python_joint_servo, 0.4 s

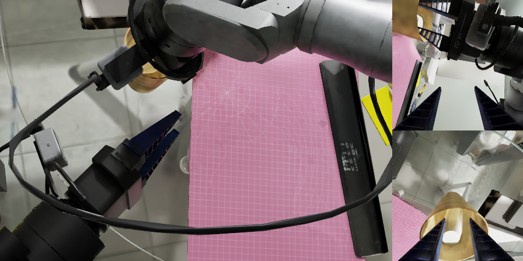R joints -100 -11 99 -51 76 -59 24, 439 72 114, 4 14 -99, 80 59 12, 42. L joints -17 66 -74 -119 73 -43 27, 306 63 220, 73 -68 -1, 15 15 98, 59. Camera 148 200 915, 21 -23 -95, -5 -97 22
right.servo_j([-1.753, -0.192, 1.721, -0.883, 1.334, -1.037, 0.417])
right.gripper.move(0.042)
left.servo_j([-0.293, 1.156, -1.291, -2.084, 1.266, -0.749, 0.467])
left.gripper.move(0.059)

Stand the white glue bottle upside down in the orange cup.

right.servo_j([-1.751, -0.194, 1.712, -0.884, 1.347, -1.040, 0.419])
right.gripper.move(0.043)
left.gripper.move(0.060)
